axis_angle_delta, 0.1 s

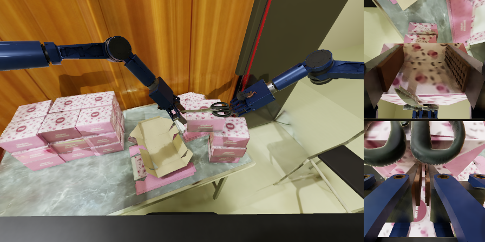R 472 -176 271, 1 72 -70, 100 -1 1, 4. L 467 -11 265, 0 -56 -83, 100 1 -1, 50. Base. Camera 19 0 720, 68 0 -73, -1 -100 0

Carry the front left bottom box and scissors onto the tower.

right position: 0.0 0.0 0.0; rotation: -0.02 0.95 0.31 0.1; gripper: 0.4
left position: 0.0 0.0 0.0
base: 0.1 -1.0 -0.8
